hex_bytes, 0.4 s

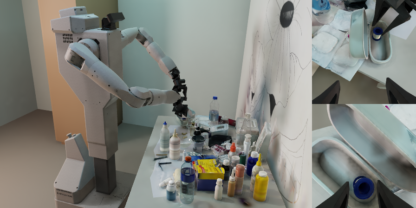R 205 821 2001, 38 83 41, 85 -14 -50, 37. L 203 733 2170, 23 67 -70, -95 0 -31, 60. Camera 886, 0 34 94, 100 0 0

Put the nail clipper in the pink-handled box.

8658107268047F88049A380080080080080080054E
